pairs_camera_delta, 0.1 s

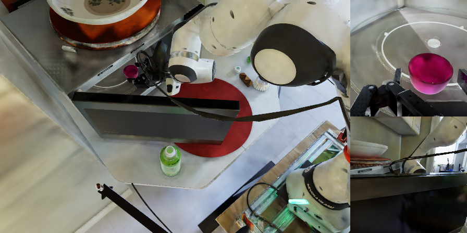R -174 -181 920, -89 -7 44, 28 -86 43, 79. Camera 826, 0 -45 -89

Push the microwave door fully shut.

position x=+1 y=-3 z=-4 rotation rx=+0.1 ry=+0.1 rz=+0.5 grip=+1
